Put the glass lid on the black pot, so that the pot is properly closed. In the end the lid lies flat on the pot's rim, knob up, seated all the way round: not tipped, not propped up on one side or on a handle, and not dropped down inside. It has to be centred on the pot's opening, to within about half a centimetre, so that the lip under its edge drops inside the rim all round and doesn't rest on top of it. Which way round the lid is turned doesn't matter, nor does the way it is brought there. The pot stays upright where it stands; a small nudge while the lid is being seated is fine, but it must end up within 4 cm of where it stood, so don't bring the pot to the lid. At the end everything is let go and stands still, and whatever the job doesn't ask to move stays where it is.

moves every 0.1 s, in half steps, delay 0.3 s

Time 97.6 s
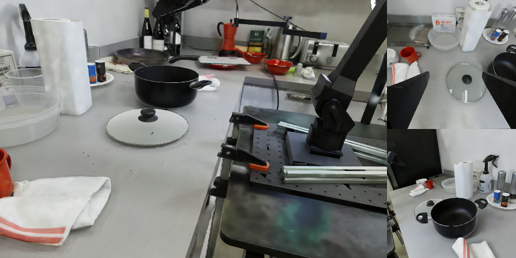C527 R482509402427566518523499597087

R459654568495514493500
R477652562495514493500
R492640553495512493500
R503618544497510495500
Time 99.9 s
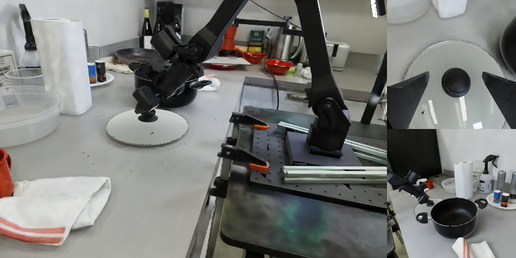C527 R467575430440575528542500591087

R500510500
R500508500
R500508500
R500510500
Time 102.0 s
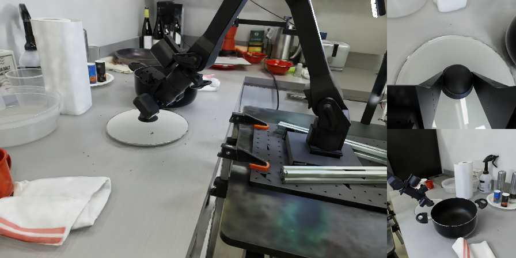C527 R467580430440575527542500591041

R500490497
R499476494
R497468495
R494474498
R494484501
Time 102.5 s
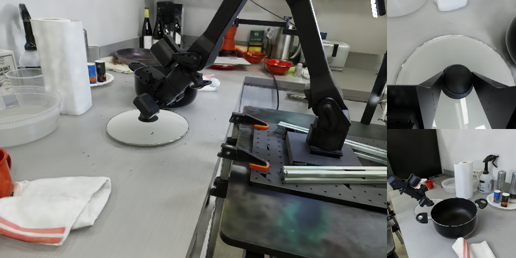C527 R467580430441576527542500591041

R496492502
R497492500
R497492503
R497494503
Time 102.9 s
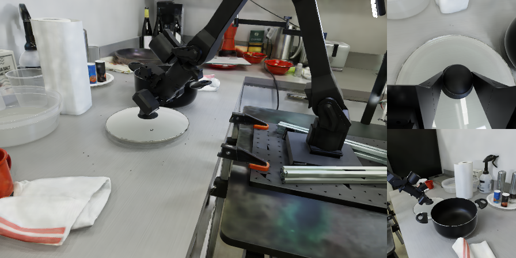C527 R467577428441577526541500591041

R497496500
hold
R499496502
hold
hold
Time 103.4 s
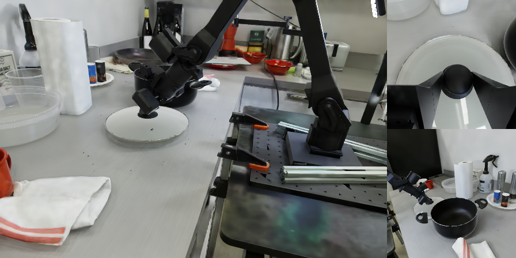C527 R467576428441576527541500591041

hold
R497488500
R493456502
R490416499
R491386498
R499378494
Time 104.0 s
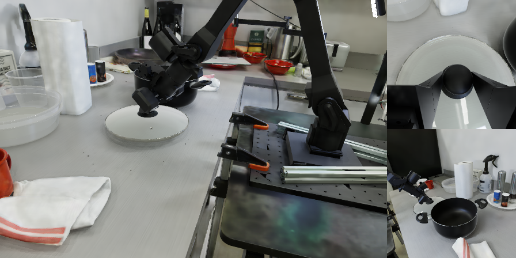C527 R467574429441576527541500591041

R506394492
R509430492
R504472495
R501496498
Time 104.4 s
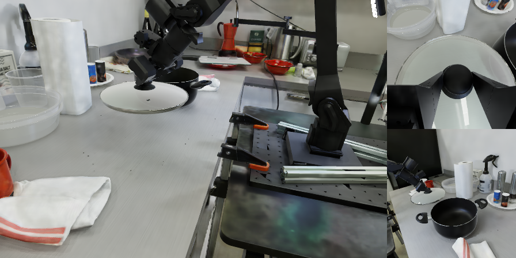C527 R466553428441576527541500591041

hold
hold
hold
hold
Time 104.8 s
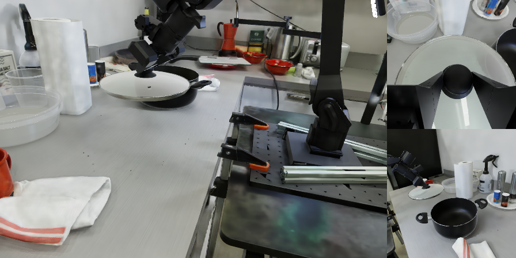C527 R466547427441576527541500591041

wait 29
R498498509
R492496532500504500490
R488492568500512500490
R485488599500518500490
R489488626500524500490
R496488645500526500490
R508490655500528500490
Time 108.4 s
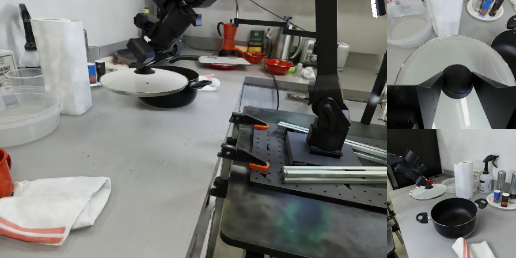C527 R464546437442576529546501589041

R521498656500528500490
R533504650500526500490
R541506636502524501490
R541506613502522501490
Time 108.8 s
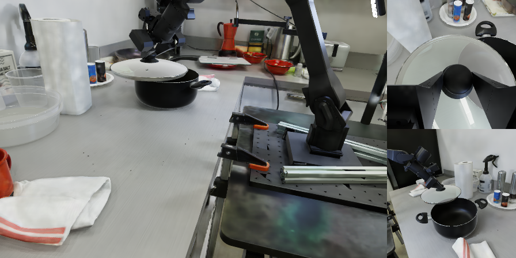C527 R464544466449576539561501579041

R534506584500516500490
R521502549500508500490
R507500519
R500498503
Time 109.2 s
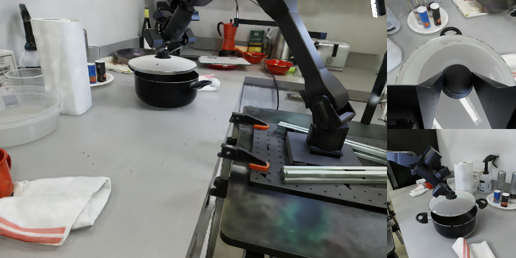C527 R472547491456576548573500568041

hold
hold
hold
hold
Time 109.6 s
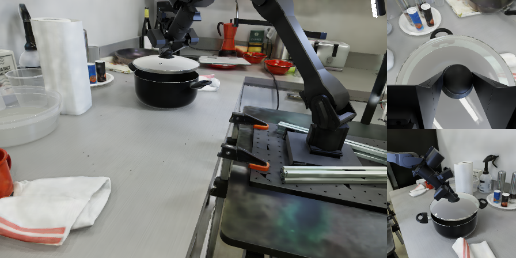C527 R474547496457576548575500566041

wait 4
R501506498
R504514495
R504518493
R502518494
R501510496
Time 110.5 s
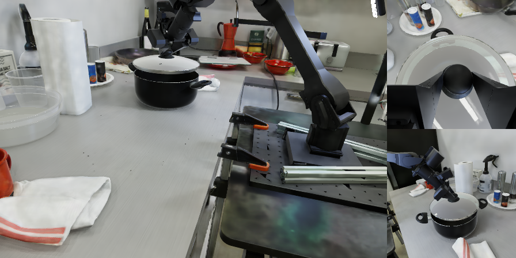C527 R474547495457576549575500566041

R501508498
R501510498
R500510500
R501512498
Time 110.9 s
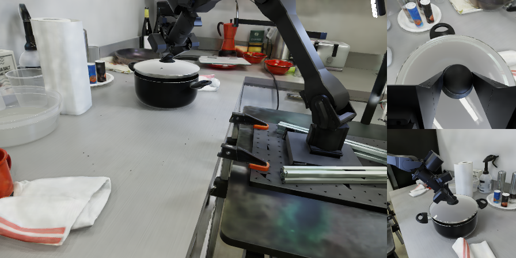C527 R475551494457576548575500566041

R500510500
R500512500
R500508500
R500508500
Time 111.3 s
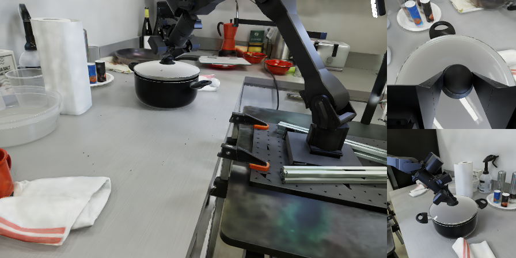C527 R475553494457576549575500566041

R500508500
R500510500
R500512500
R500508500
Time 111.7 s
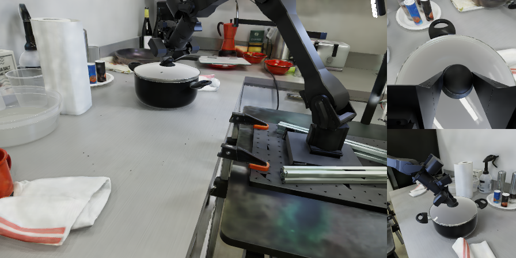C527 R475554494457576549575500566041

R500508500
R500508500
R500510500
R500512500
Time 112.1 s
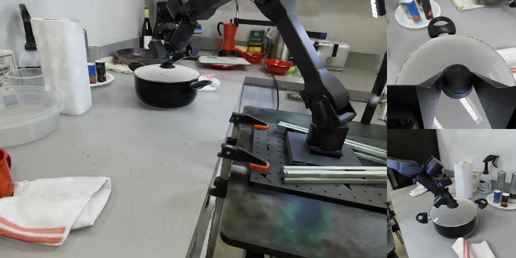C527 R475556494457576549575500566041

R500510500
R500508500
R501508498
R501508498
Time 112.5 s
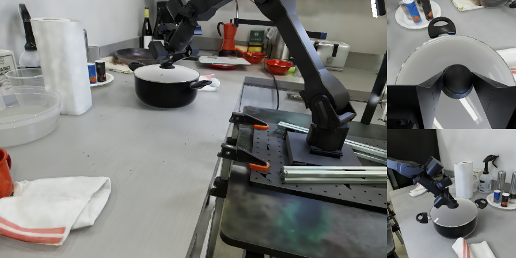C527 R475556494456575549575500566041

R501508498
R501506498
R501506498
R501506498
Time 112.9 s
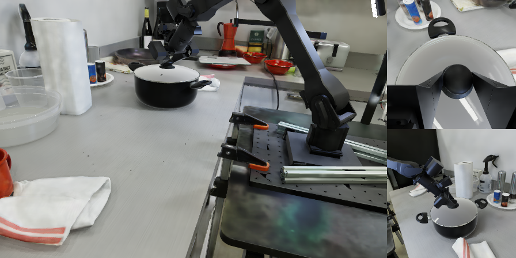C527 R475556494456575549575500566041

R500504500
hold
R500502500500500500540
R500500500500500500540
R500500500500500500540
R500498500500500500523
R501482498
R501470498
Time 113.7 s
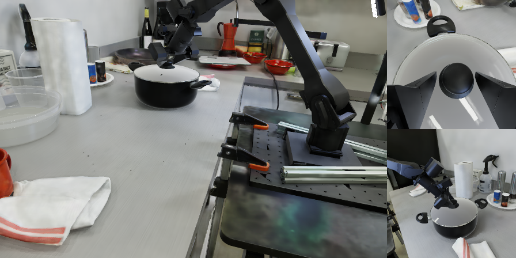C527 R475557494457576549575500566063

R503466497
R503466497
R503468497
R505470494
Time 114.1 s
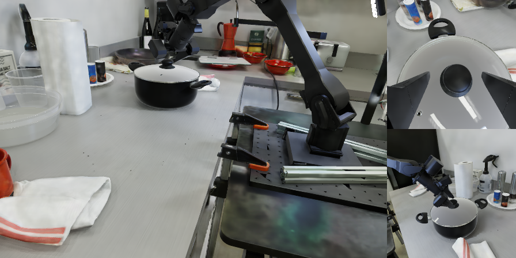C527 R475554494457576549575500566085

R506470492
R508470491
R509472489
R509472489
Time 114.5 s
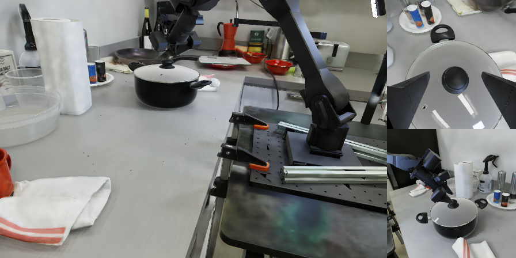C527 R476548493457576549575500566085

R505484494
R501492498
hold
hold
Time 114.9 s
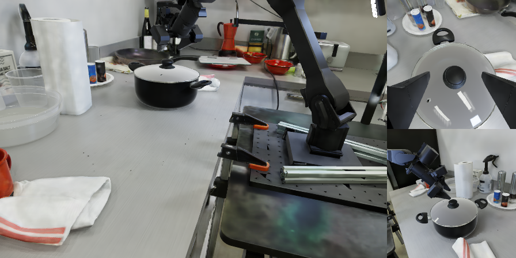C527 R478543491457575549575500566085

hold
hold
hold
hold
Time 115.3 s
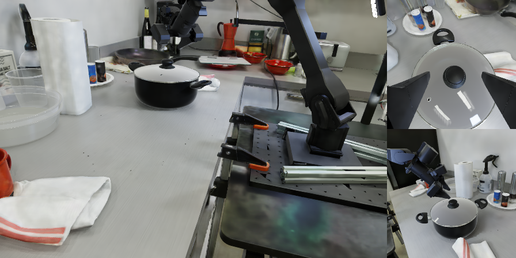C527 R478542491457576549575500566085

hold
hold
hold
hold
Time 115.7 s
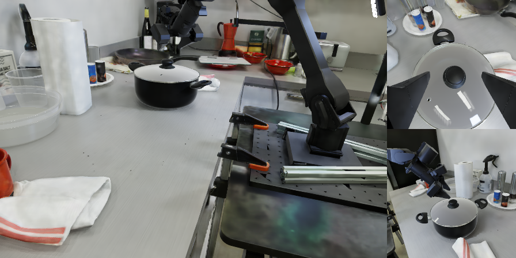C527 R478542491457575549575500566085

hold
hold
hold
hold
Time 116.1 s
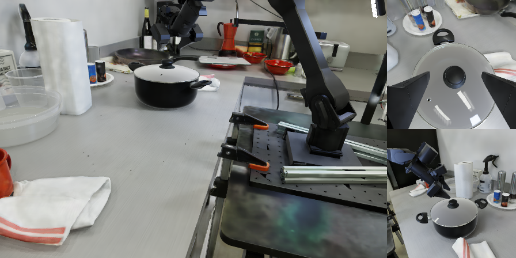C527 R478542491457575549575500566085

done
